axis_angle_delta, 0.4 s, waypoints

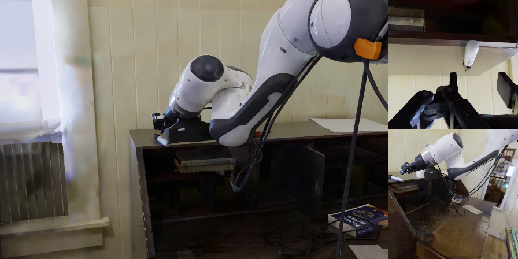R 793 178 180, 84 4 -55, -4 100 0, 48. Camera -225 436 394, 93 -31 -20, -31 -95 0

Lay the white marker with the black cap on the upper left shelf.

position: 5.6 0.4 -4.9; gripper: 4.9
